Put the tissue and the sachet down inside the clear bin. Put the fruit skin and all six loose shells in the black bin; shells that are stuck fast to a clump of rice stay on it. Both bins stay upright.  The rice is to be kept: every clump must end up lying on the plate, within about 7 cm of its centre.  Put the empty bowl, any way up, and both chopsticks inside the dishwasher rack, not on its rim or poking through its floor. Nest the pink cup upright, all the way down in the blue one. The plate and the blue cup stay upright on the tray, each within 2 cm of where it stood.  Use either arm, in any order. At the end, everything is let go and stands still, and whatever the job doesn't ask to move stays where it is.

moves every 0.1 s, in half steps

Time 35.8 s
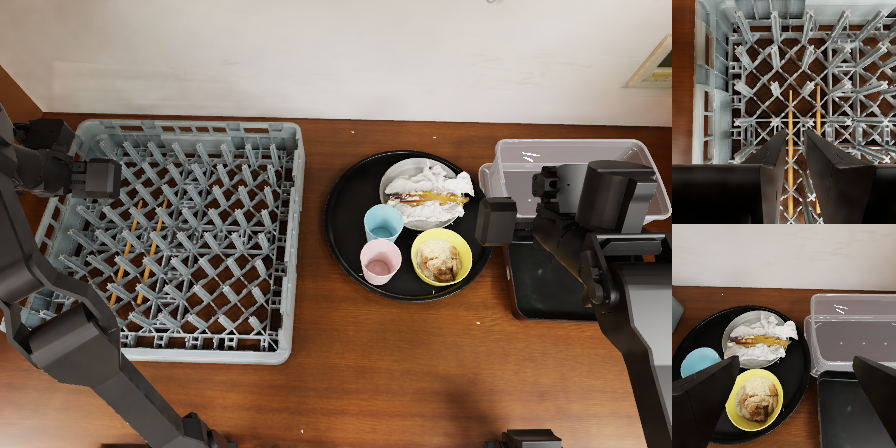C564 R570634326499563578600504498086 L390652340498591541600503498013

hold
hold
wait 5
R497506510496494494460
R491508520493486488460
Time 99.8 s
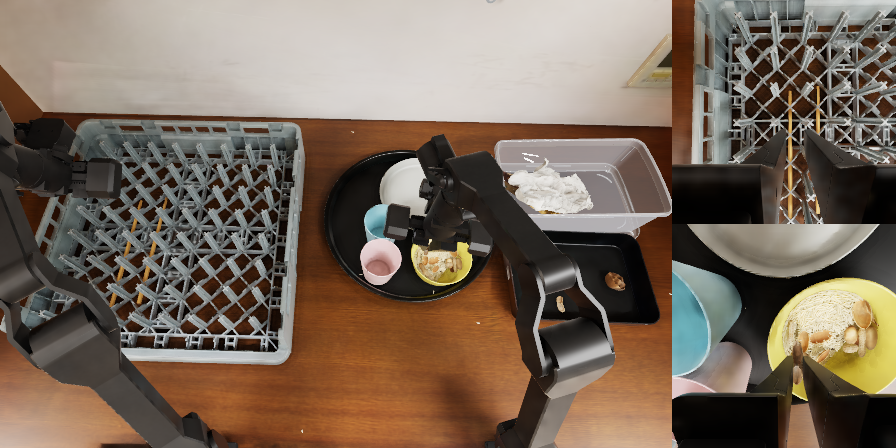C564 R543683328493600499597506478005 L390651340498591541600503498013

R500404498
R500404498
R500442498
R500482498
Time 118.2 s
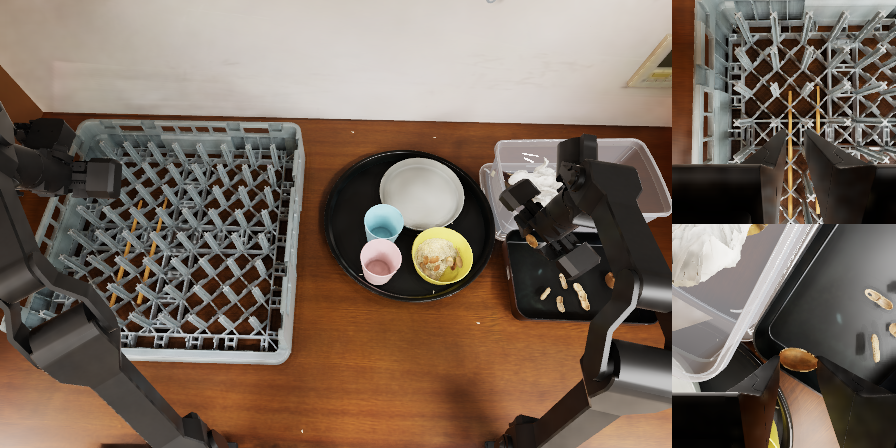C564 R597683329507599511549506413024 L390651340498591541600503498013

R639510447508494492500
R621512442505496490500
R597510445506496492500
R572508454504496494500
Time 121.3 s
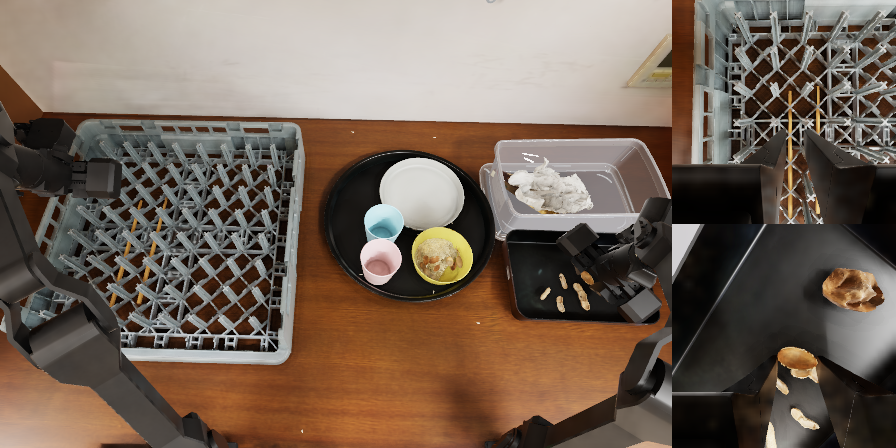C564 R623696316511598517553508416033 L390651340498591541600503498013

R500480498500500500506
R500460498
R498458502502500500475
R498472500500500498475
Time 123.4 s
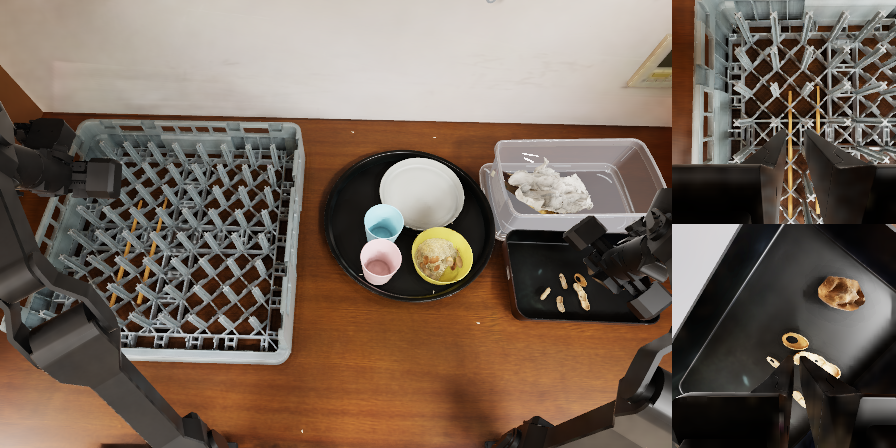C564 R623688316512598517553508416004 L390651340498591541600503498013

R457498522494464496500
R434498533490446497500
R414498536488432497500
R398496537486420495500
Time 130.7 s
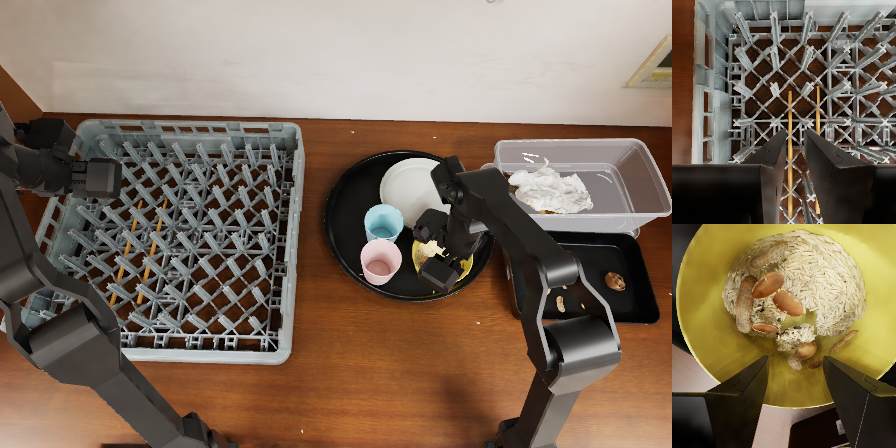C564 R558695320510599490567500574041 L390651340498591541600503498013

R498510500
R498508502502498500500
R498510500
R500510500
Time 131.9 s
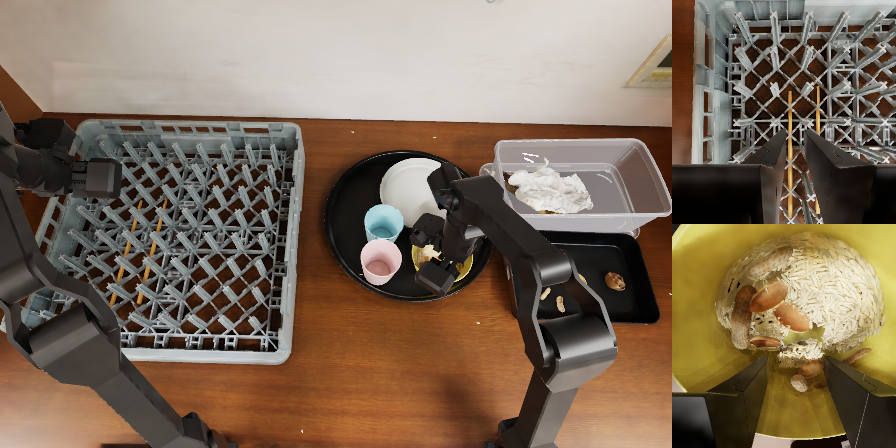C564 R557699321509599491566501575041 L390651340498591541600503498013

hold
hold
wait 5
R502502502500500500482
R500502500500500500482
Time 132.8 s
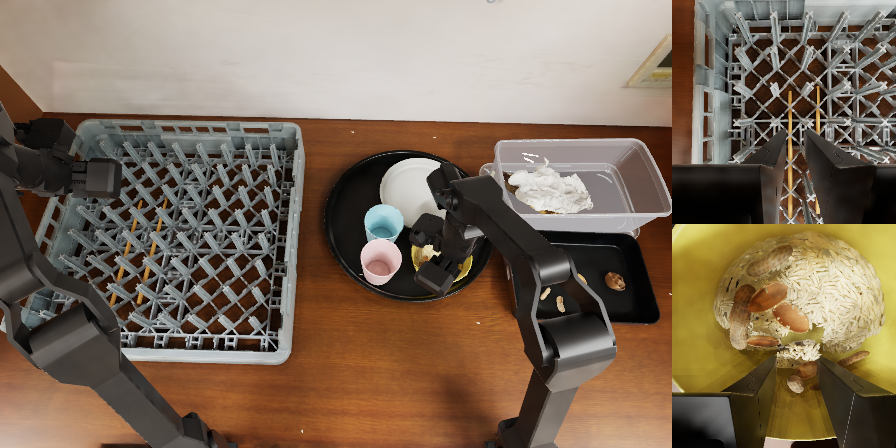C564 R557699321510599491566501575029 L390651340498591541600503498013

R500500500500500500494
hold
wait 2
R500452500500500500506
R500406498
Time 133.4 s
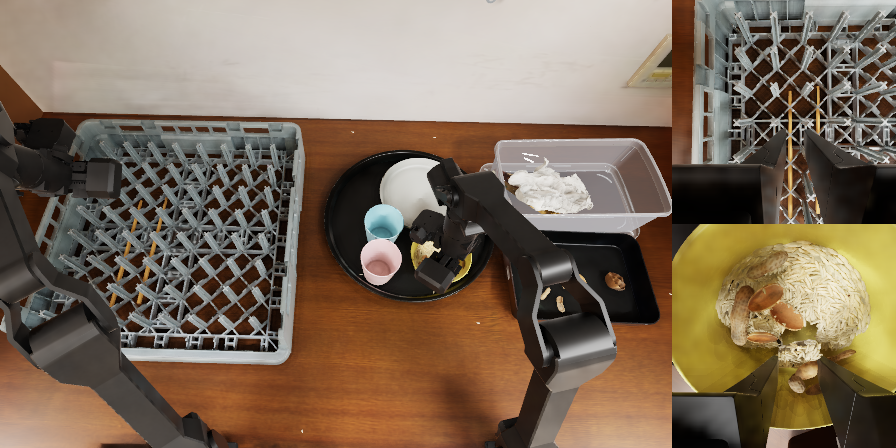C564 R557694322509599492566500575026 L390651340498591541600503498013

R500380498
R502382496
R500430498
R500476498
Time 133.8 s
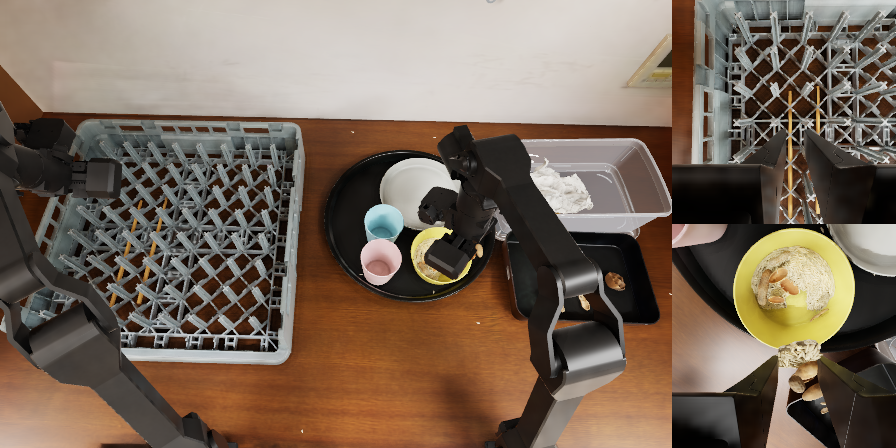C564 R557675321510599491566501575026 L390651340498591541600503498013

hold
hold
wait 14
R498502508502504502500
R494512530508512504500
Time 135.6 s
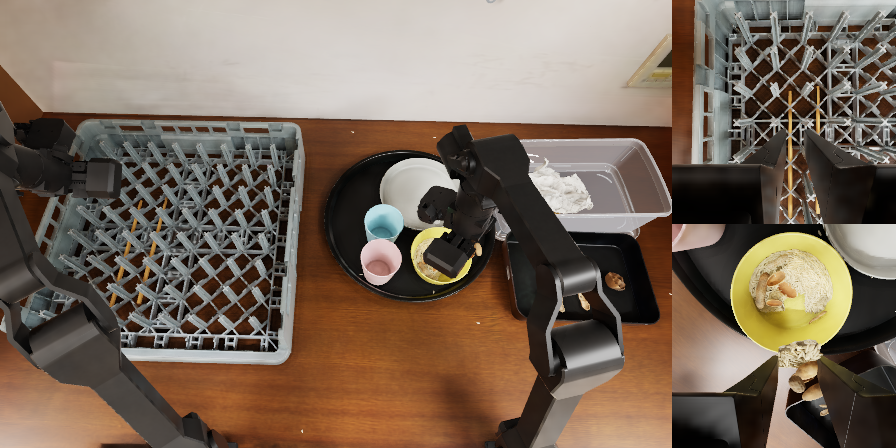C564 R557676323509599492567500574026 L390651340498591541600503498013

R485522561516526505500
R477532589522538509500
R472536610529546513500
R470542622531552518500
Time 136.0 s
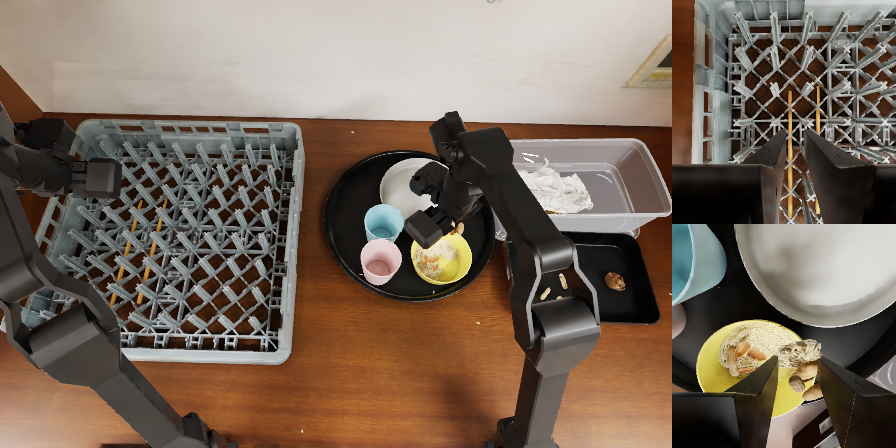C564 R552684341503600507585494553026 L390651340498591541600503498013

R470546628531554522500
R468544628529554525500
R470542620529550525500
R473536605525546525500
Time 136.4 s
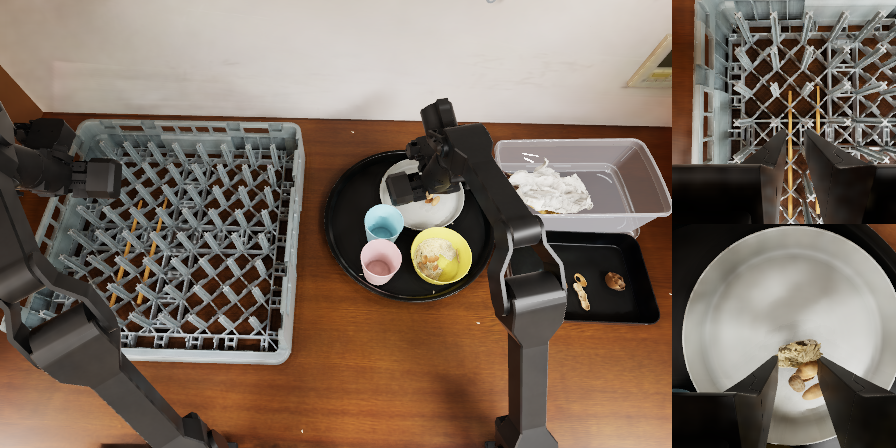C564 R546694366495596527598500517026 L390651340498591541600503498013

R479530589521538525500
R485524567515528519500
R492514540509518512500
R495504514504506506500
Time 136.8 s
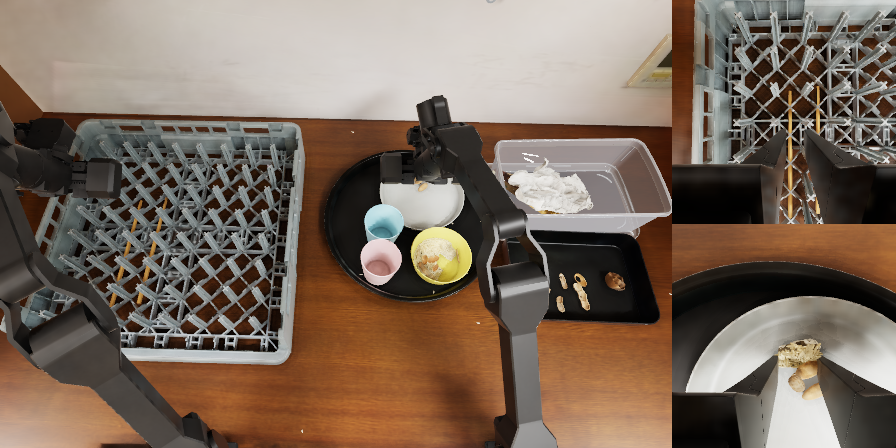C564 R544698377491593537600510500026 L390651340498591541600503498013

hold
hold
hold
hold
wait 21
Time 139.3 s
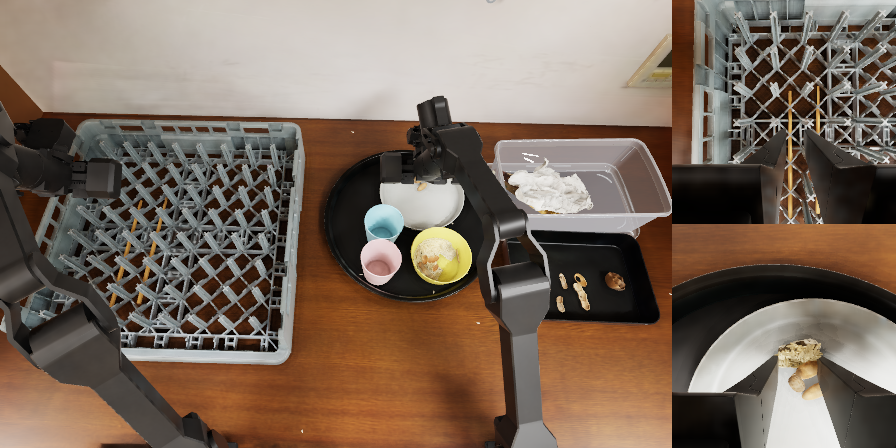C564 R543698377490592537599510500026 L390651340499591541600503498013

R502500500500500500514
R500502500498500500508
R502478500
R500454500
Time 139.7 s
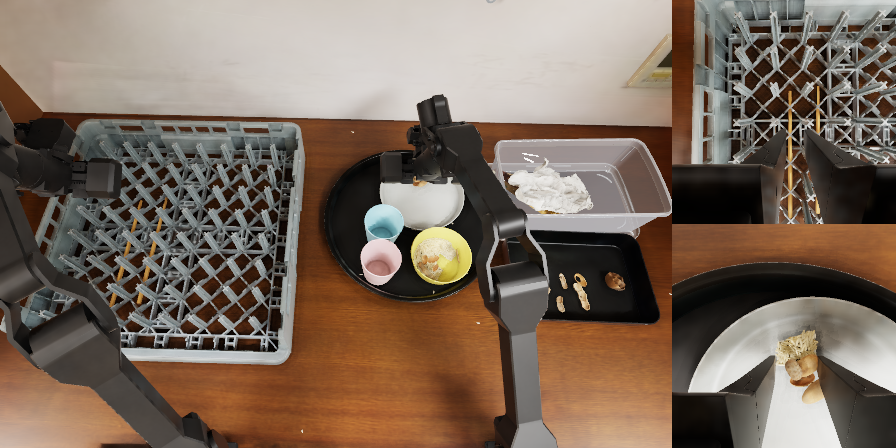C564 R543696377490593536599510500032 L390651340499591541600503498013

R500456500504500500476
R500466500506500500474
R500486502504502500487
R500494502502500500507
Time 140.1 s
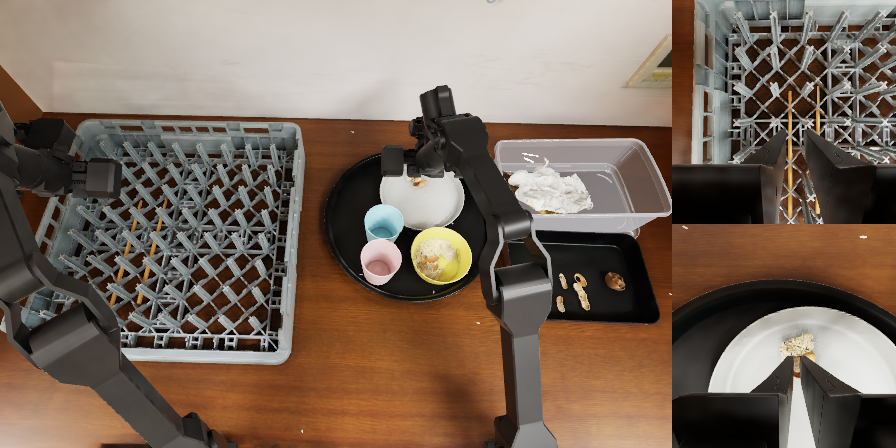C564 R543691377490592538599510500005 L390651340499591541600503498013

hold
hold
R500496502
hold
R500496500
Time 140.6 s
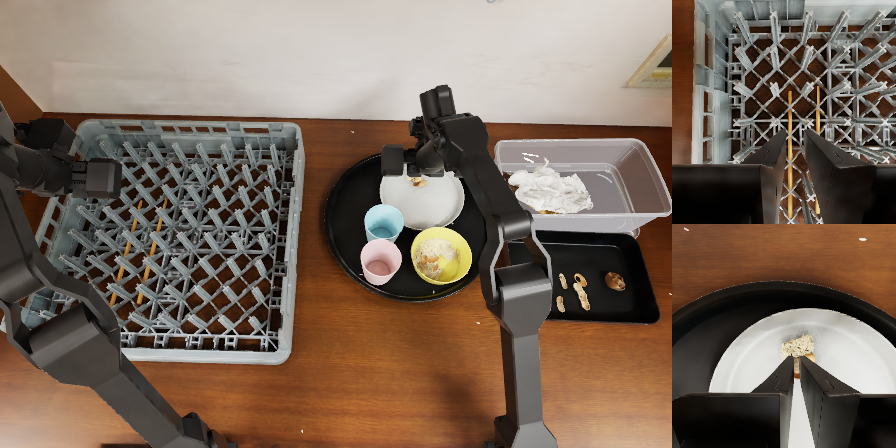C564 R543691377490592539599510500004 L390651340499591541600503498013

hold
hold
hold
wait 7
R500498494
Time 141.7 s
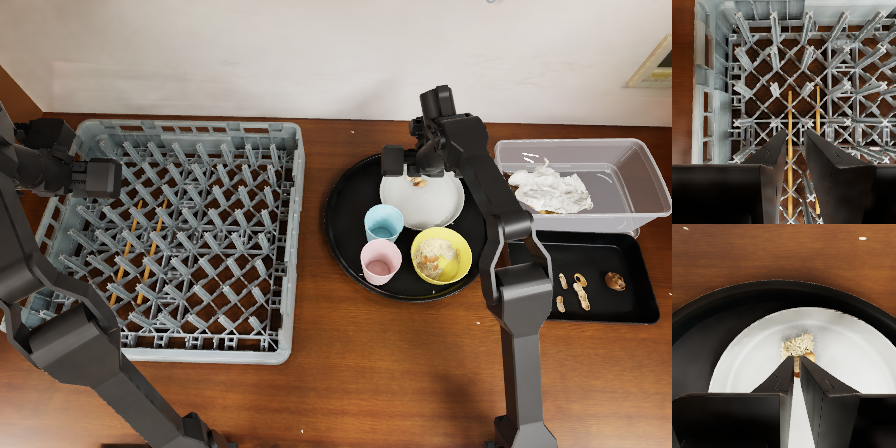C564 R543691377490592538599510500004 L390651340498591541600503498013

R501494478496494496500
R502494452490486493500
R502490424487478489500
R505490402483472485500
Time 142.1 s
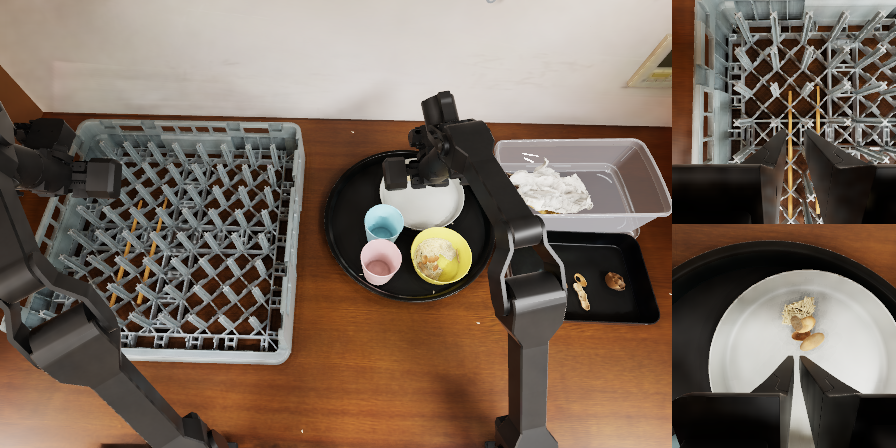C564 R544689366491595531599506511004 L390651340498591541600503498013

R510490385481470483500
R514492375481468483500
R517496369479466485500
R519502369479468487500
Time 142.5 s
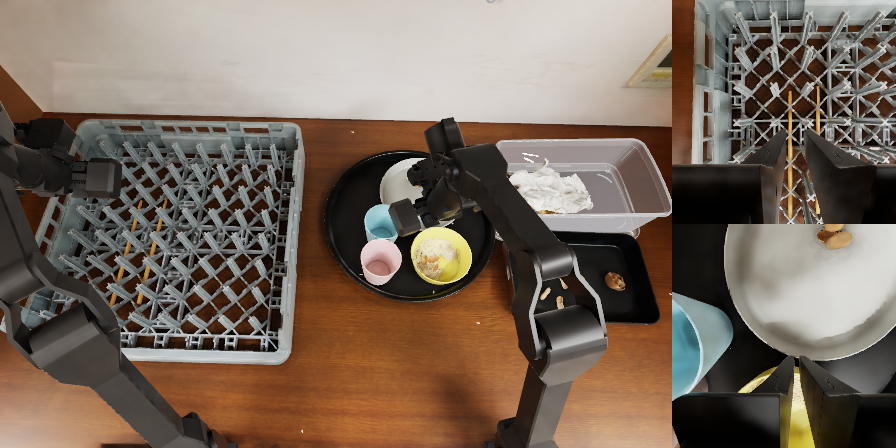C564 R547686341495598517594499533004 L390651340498591541600503498013

R518504375481470489500
R516506391484474491500
R514506417488478493500
R509504449492488496500
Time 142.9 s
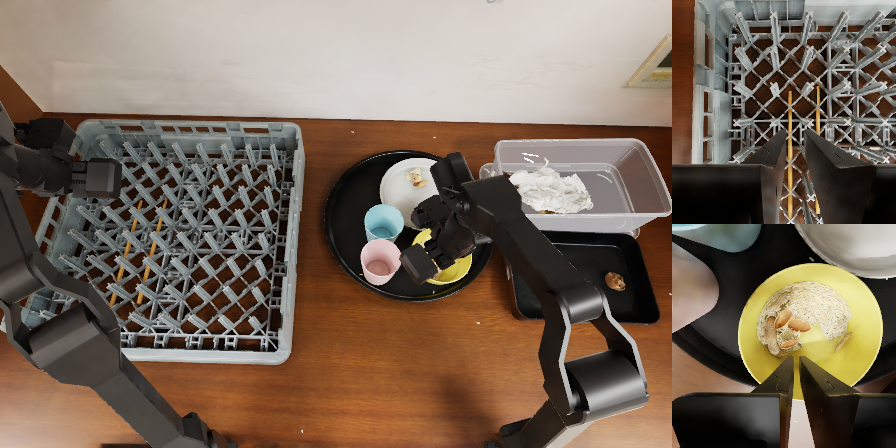C564 R550686321498600507587498549004 L390651340498591541600503498013

R505502480
R502502494
hold
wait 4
R498516504504496500500
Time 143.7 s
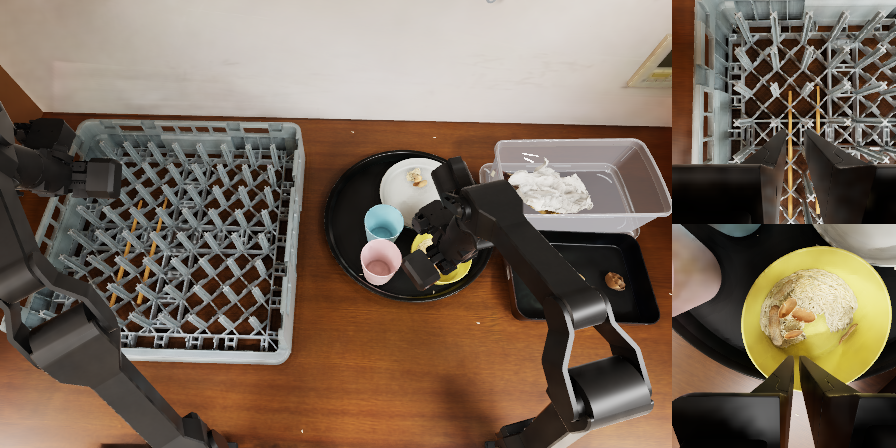C564 R550686319498600506587499550004 L390651340498591541600503498013

R493548514512490497500
R491572518518488495500
R493562514516490495500
R496530506508494498500
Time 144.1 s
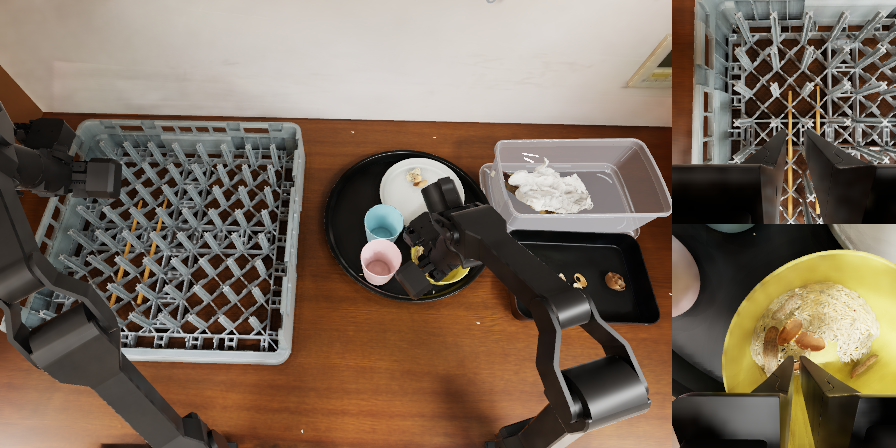C564 R549697322499599516583491555004 L390651340498591541600503498013

R498506504
hold
hold
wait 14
R508498502
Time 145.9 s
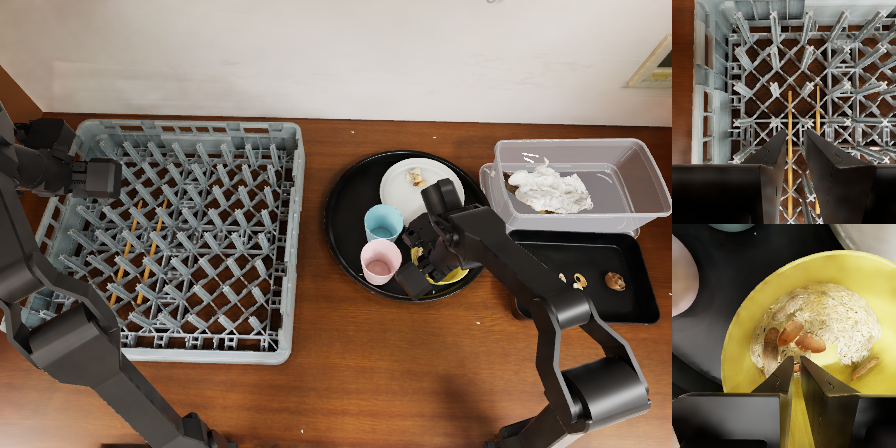C564 R549698322499599517583491556004 L390651340499591541600503498013

R516500501
R520500503
R522498505
R522500503
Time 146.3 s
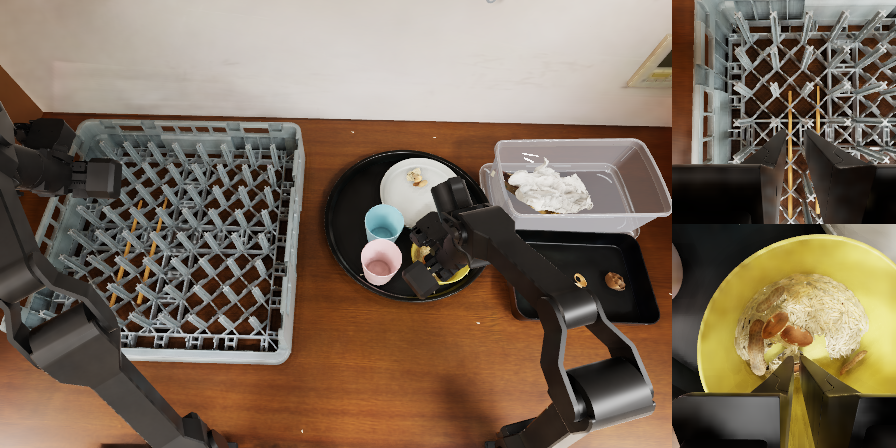C564 R552698322499599516583492556004 L390651340499591541600503498013

R520502505
R512500503
R512498503
R514498503
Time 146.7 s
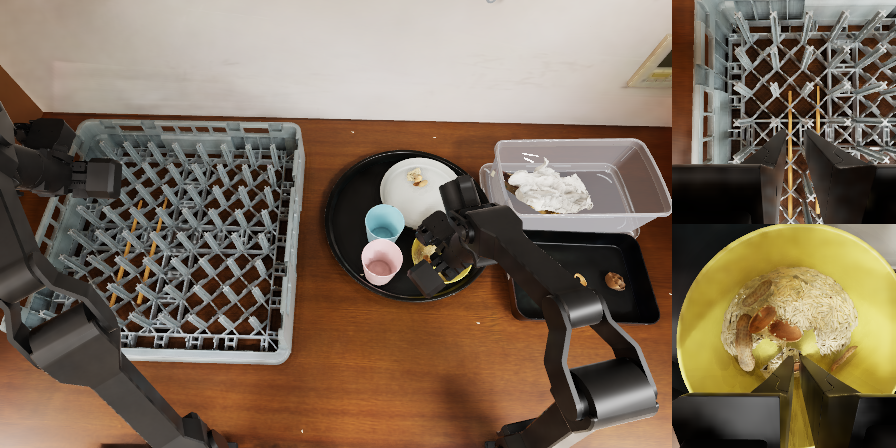C564 R555698323499599516583492556004 L390651340499591541600503498013

R514500501
R506498502
hold
R502488502
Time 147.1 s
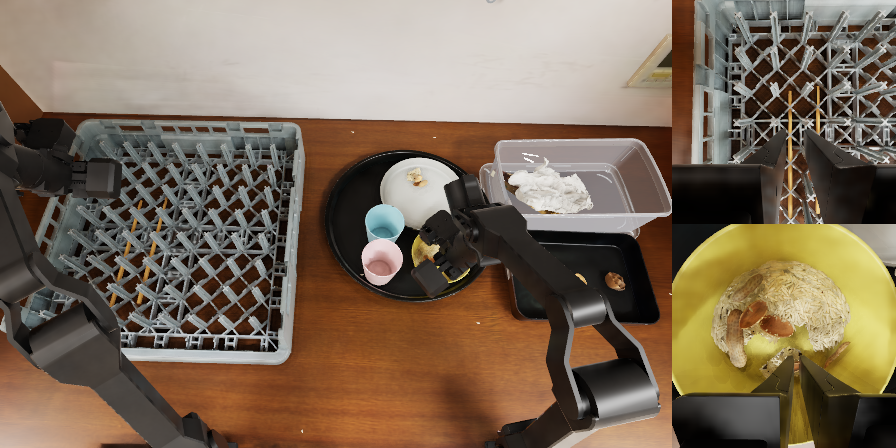C564 R556697323499599516583492556004 L390651340498591541600503498013

R502480502
R496480500486500495540
R492482494472500491540
R491486490466502492528
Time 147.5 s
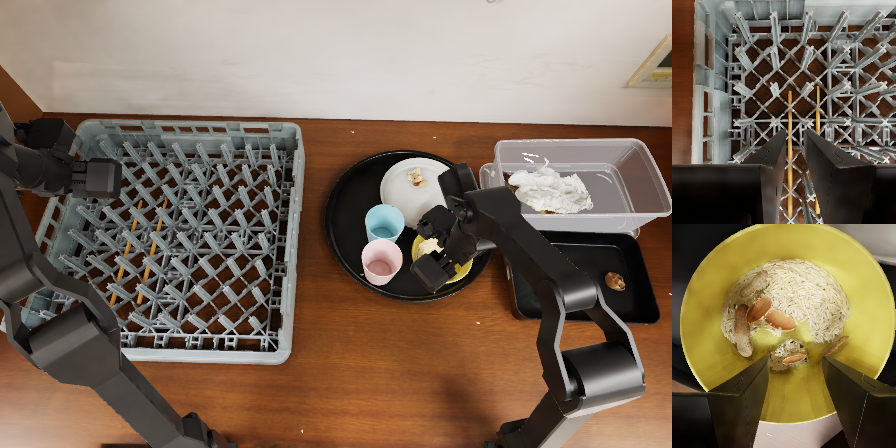C564 R556694322503600502582496557043 L390651340498591541600503498013

R491486490466502492507
R494488496480500495500
R498492500
R500502500
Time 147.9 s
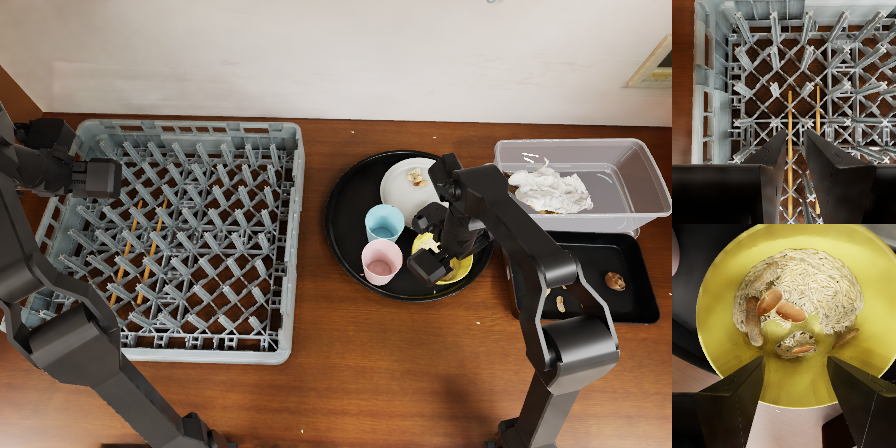C564 R555693321506599490583501556047 L390651340498591541600503498013

R500504504
R500500500
R500500500
hold
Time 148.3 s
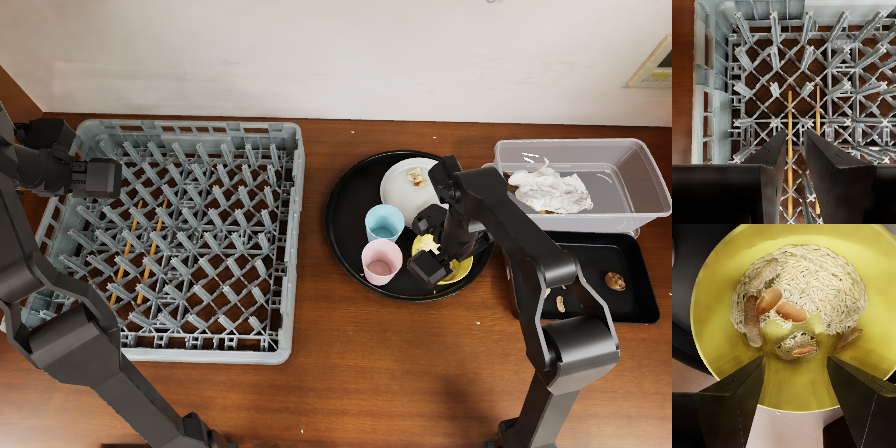C564 R555694320506599489583501556047 L390651340498591541600503498013

hold
R498496502
hold
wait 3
R500512502500502500500
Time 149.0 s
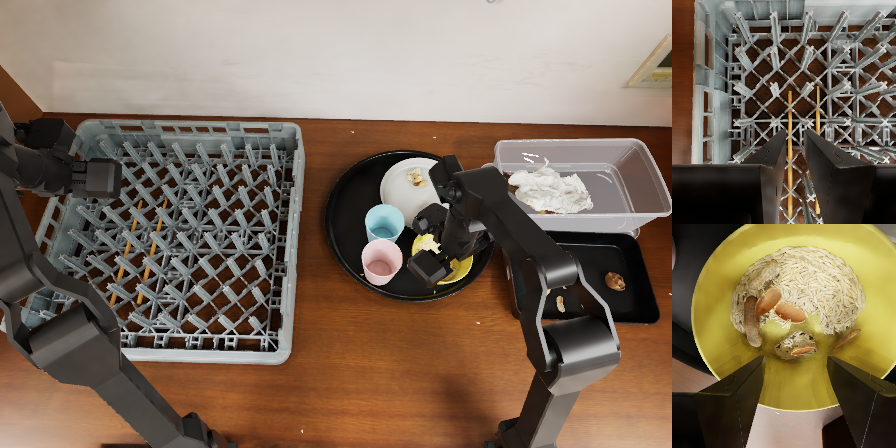C564 R555694321506599490583501556047 L390651340498591541600503498013

R500532504502508498500
R500538504502510498500
R502522500
R500506500
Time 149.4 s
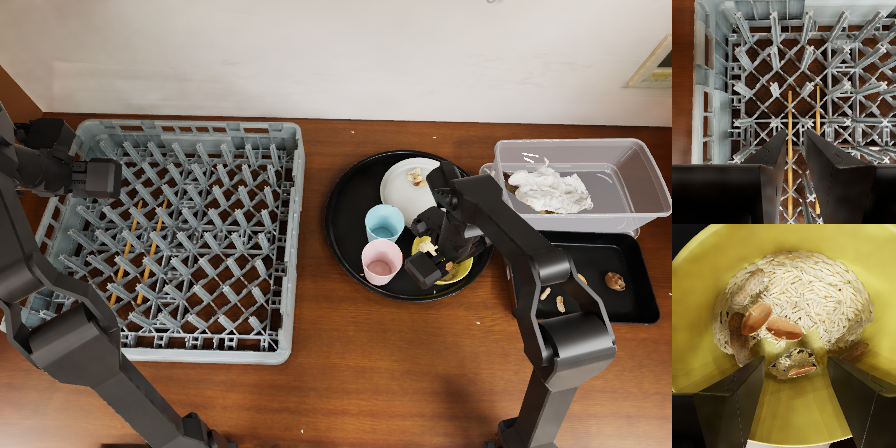C564 R555699321507599492585499552047 L390651340498591541600503498013

hold
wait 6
R500500500500500500480
R500502500500500500480
R500500500500498500493
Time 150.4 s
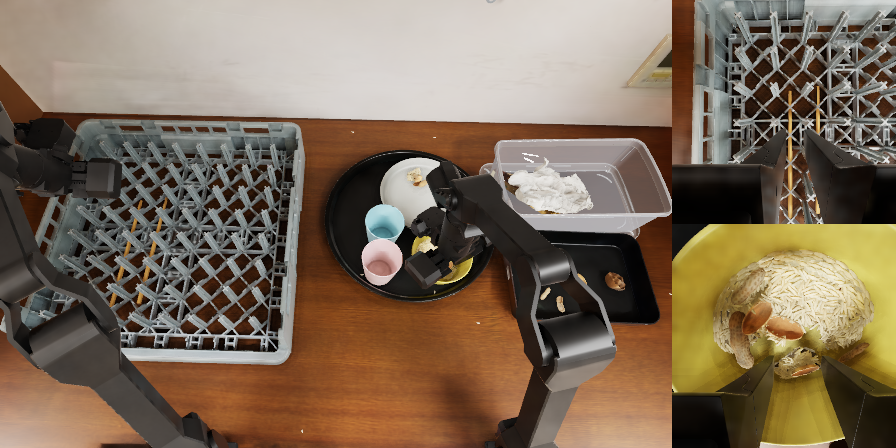C564 R555699321507599491585499553033 L390651340498591541600503498013

R500500498500500500495
R500500498500500500495
R500500500500500500495
R500454498500500500505
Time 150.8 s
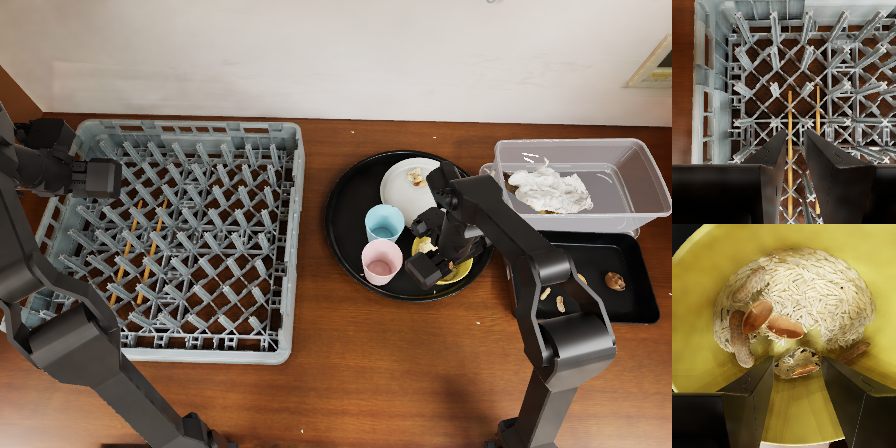C564 R555698321507599491585499553033 L390651340498591541600503498013

R502406498
R500380498
R502382498
R500430498
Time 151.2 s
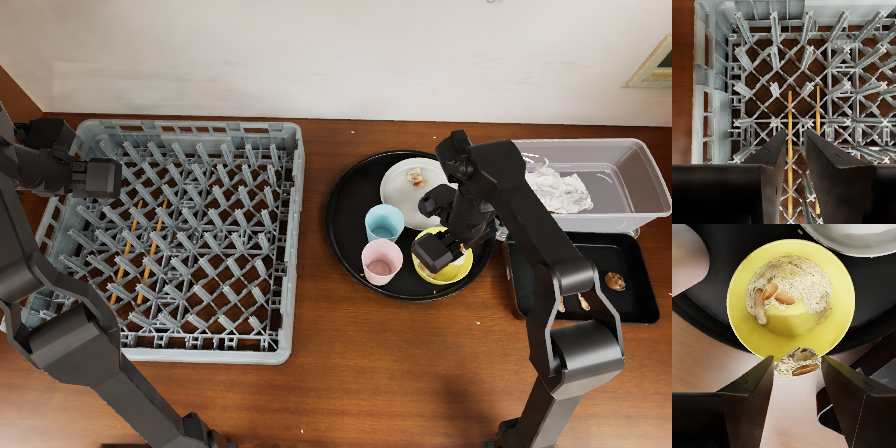C564 R555677321507599491585499553033 L390651340498591541600503498013

R500476498
hold
hold
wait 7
R497504510502504500500
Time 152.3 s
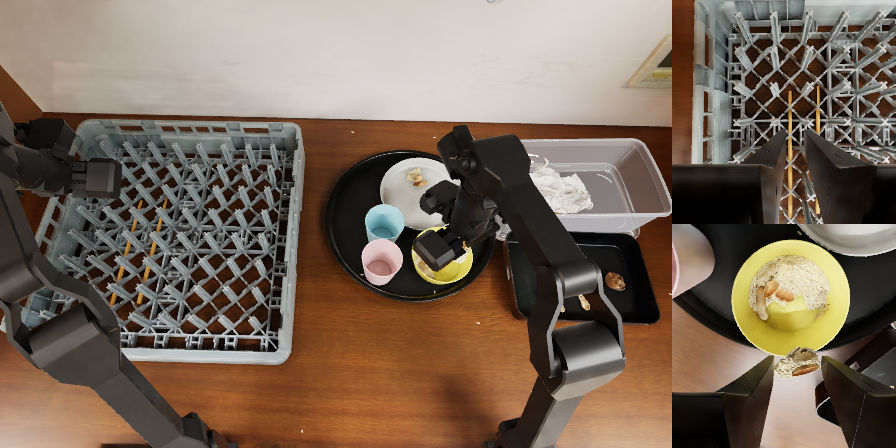C564 R555676321507599491585499553033 L390651340498591541600503498013

R488510535508512502500
R477522567516524505500
R467532594522536509500
R458540614527546513500
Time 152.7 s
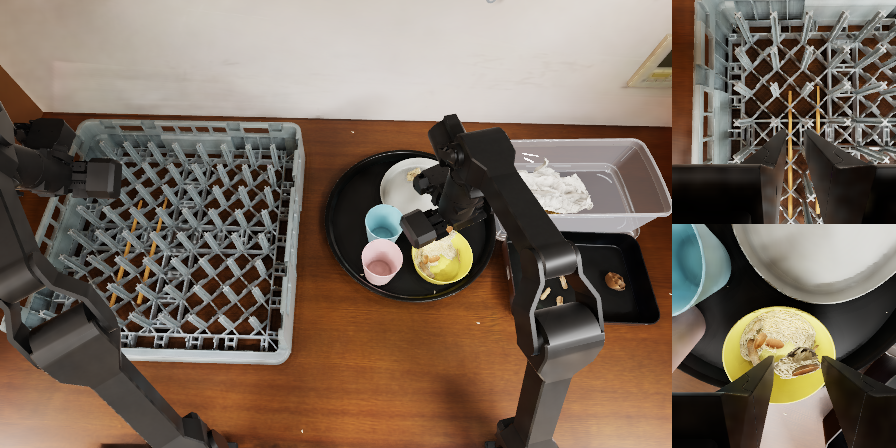C564 R551681336503600502593496536033 L390651340498591541600503498013

R452544623527550517500
R450546627527552521500
R448548621525550523500
R453544609523546523500
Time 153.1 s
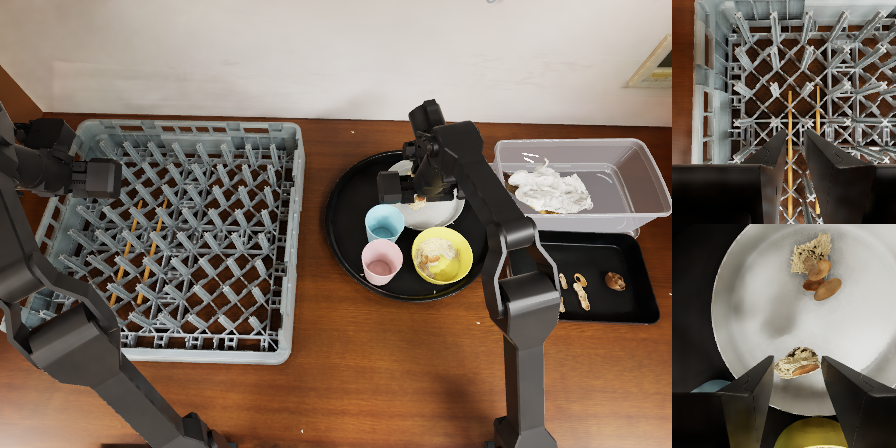C564 R541692360495598520600505500033 L390651340498591541600503498013

R459538590521538521500
R469530568515530519500
R480516541509518512500
R493506516502508506500
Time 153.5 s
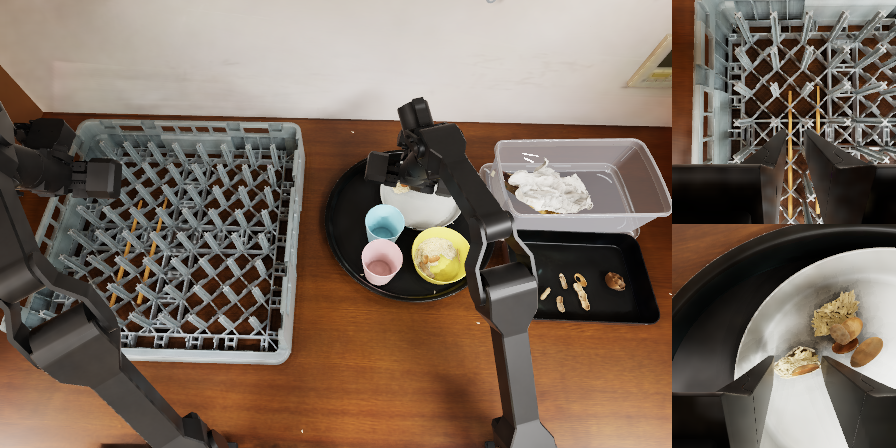C564 R536697372490595530597516483033 L390651340498591541600503498013

R498502504
hold
hold
hold
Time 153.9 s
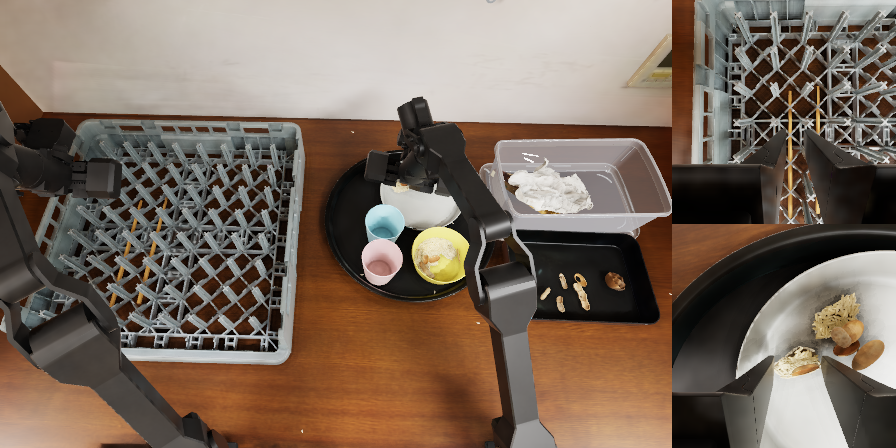C564 R535697372490595530597516482033 L390651340498591541600503498013

hold
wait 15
R500500500500500500514
R498498500500500500508
R500474500504500500500
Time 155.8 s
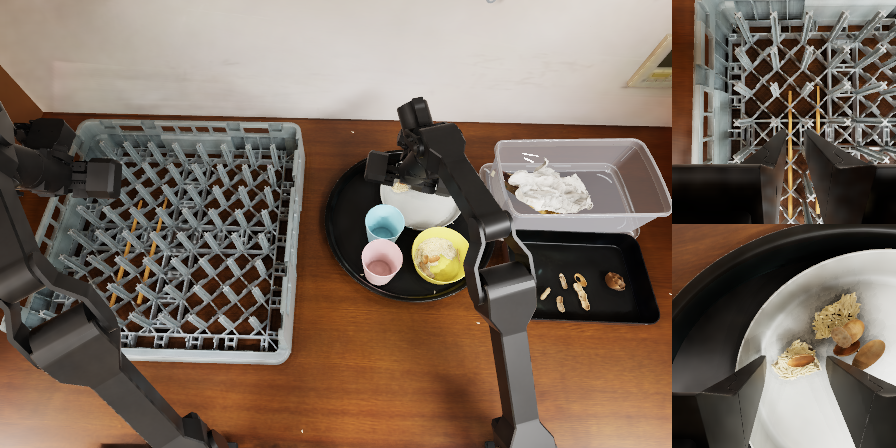C564 R535697372490595530597516482041 L390651340498591541600503498013

R500444498510500501500
R500448498508498502470
R500460500506500502467
R500482502504500502482
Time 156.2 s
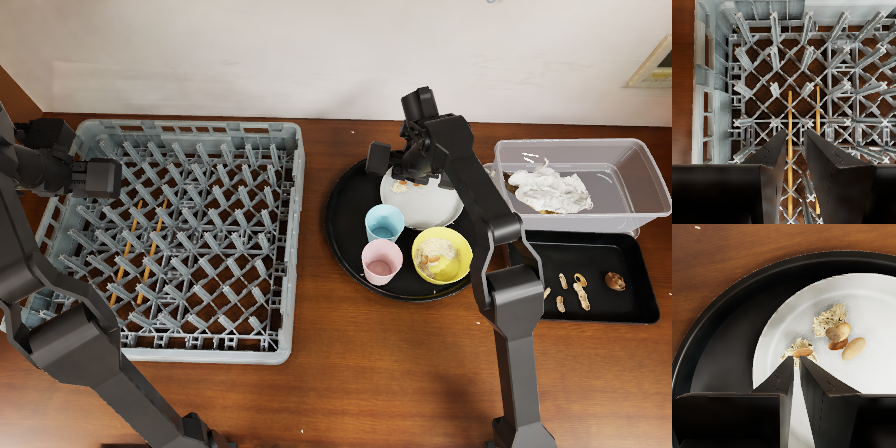C564 R535689372489593534597517483003 L390651340498591541600503498013

R500494500
R500500500500500500506
hold
hold
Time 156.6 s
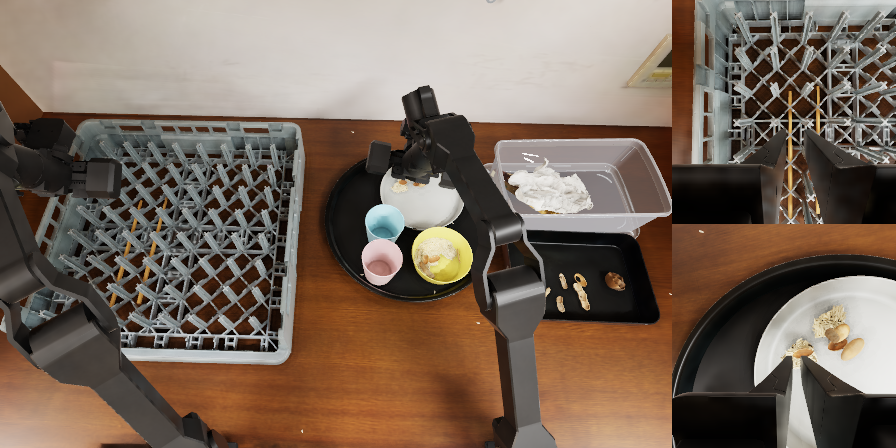C564 R535688372489593535597518484006 L390651340498591541600503498013

hold
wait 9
R502500494498502500500
R505500480492510502500
R510500457484524507500
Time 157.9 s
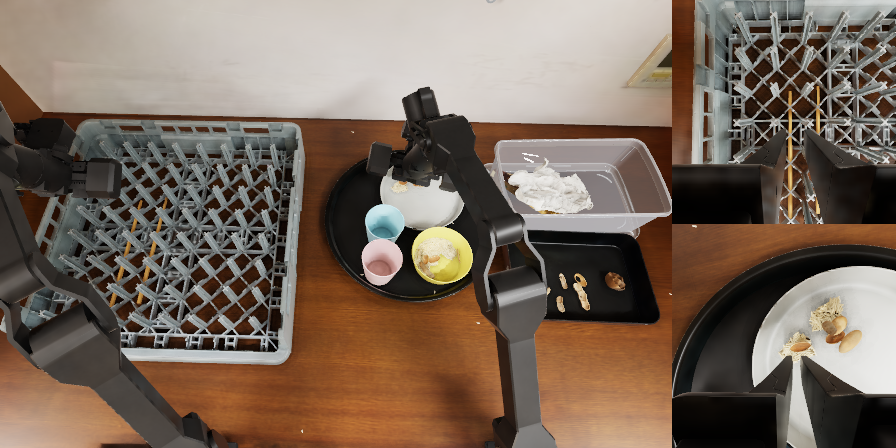C564 R536688370490594532596518478006 L390651340498591541600503498013

R513500437478536509500
R518500421474544509500
R519500409470550510500
R523498401468554508500
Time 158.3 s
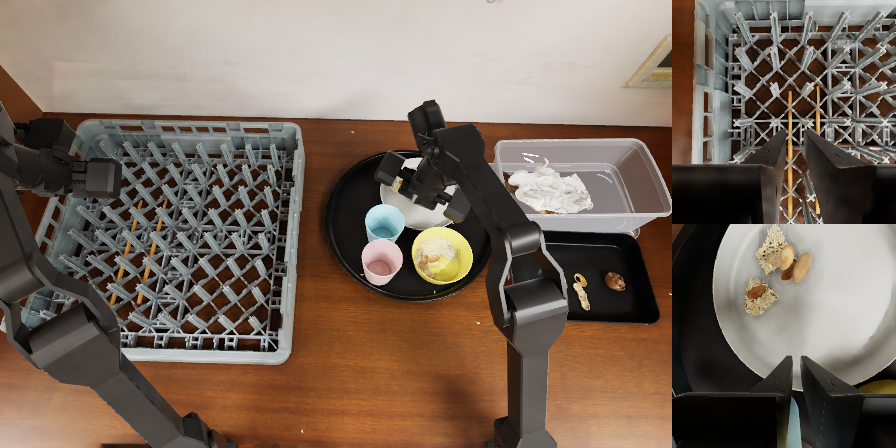C564 R540688354493598517583515446006 L390651340498591541600503498013

R521498397470556506500
R525498397470554502500
R521500403474548501500
R518498415478542499500
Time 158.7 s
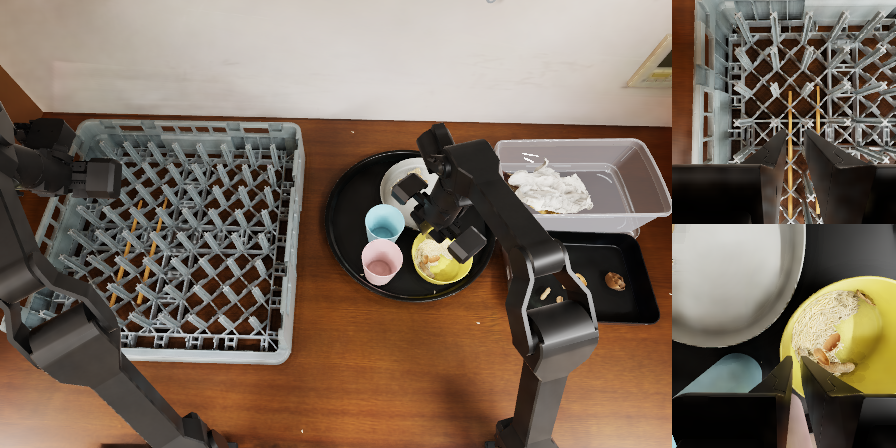C564 R545687334497600500558502419006 L390651340498591541600503498013

R513498435484532499500
R508498462490520499500
R505498484496508498500
hold
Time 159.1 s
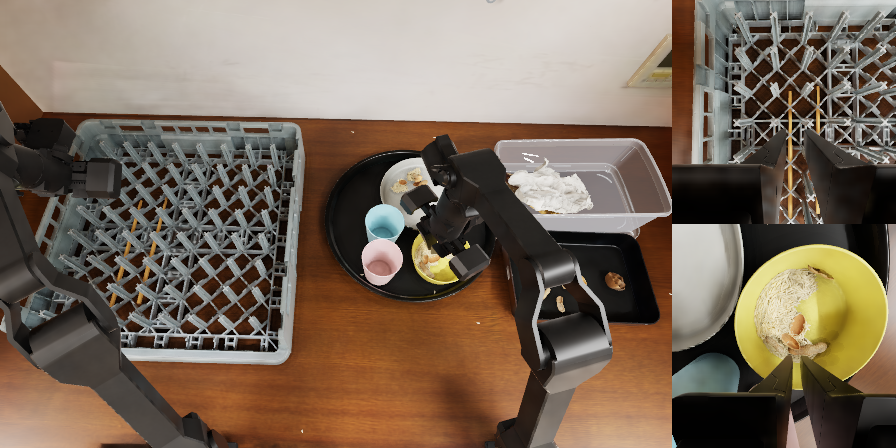C564 R547686328498600494548496412006 L390651340498591541600503498013

hold
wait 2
R502500502502512498500
R502500504504530492500
R502500506503536490500
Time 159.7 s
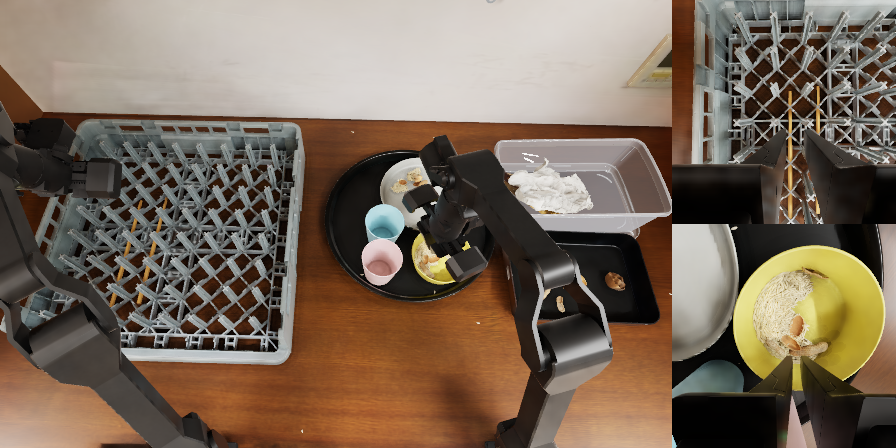C564 R547686328501600495537495407006 L390651340498591541600503498013

R500500504504522494500
hold
hold
hold
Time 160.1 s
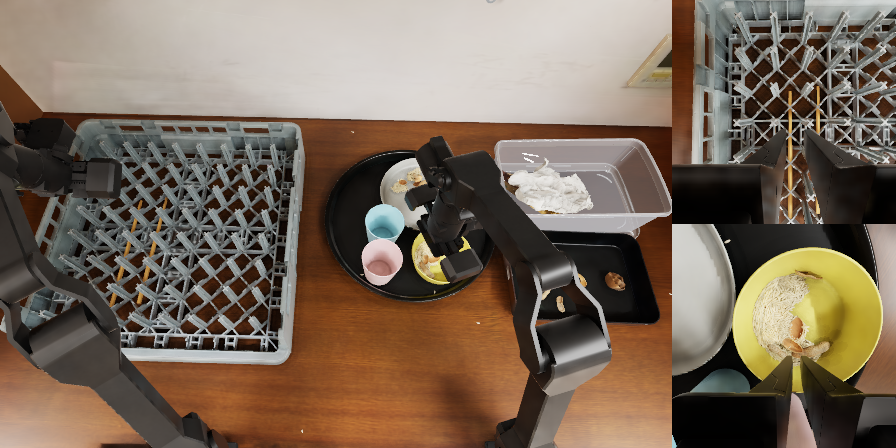C564 R547686328503600496531496405006 L390651340498591541600503498013

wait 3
R504524504496500500500
R514570509492500496500
R518586507490500497500
R510550501494500498500
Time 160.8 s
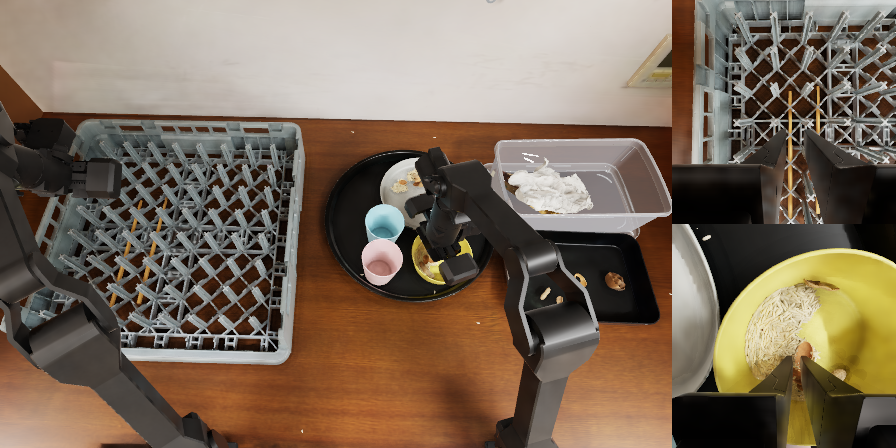C564 R549697329504600492531492405006 L390651340498591541600503498013

R504510500
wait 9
R498504500
R500504500
hold
hold
R503506490
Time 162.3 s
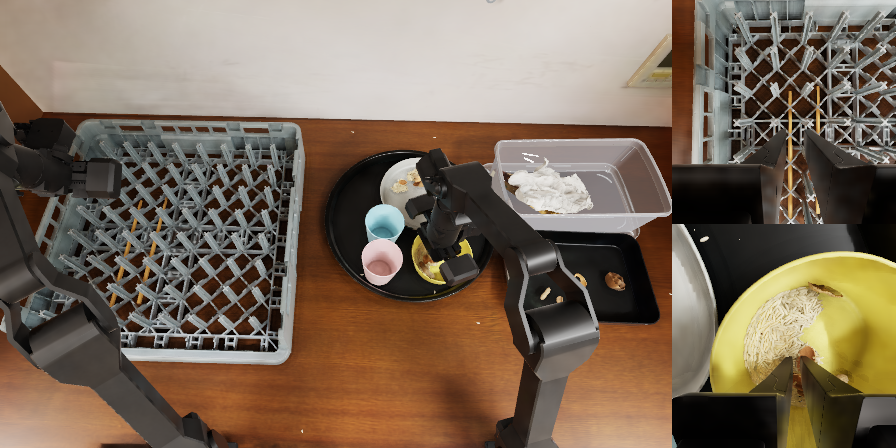C564 R550698329504600493531492405006 L390651340498591541600503498013

R507506484
R509504478
R511504475
R509504476
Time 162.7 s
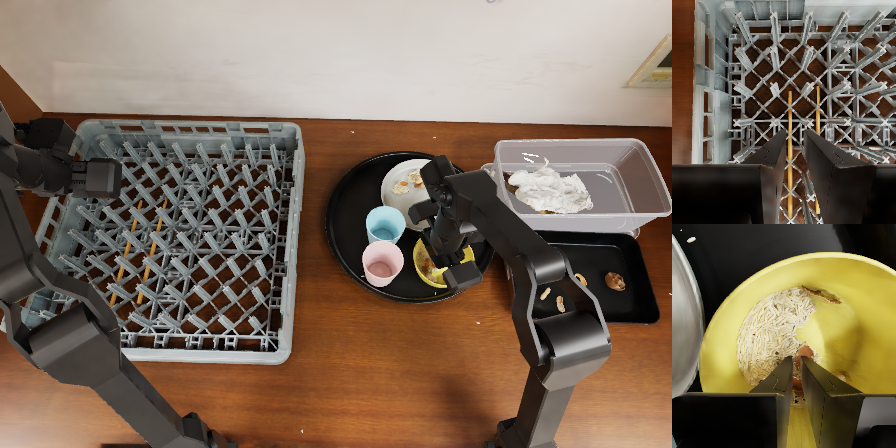C564 R551698326504600494531493405006 L390651340498591541600503498013

R509502480
R507502486
R505502488
R507500486
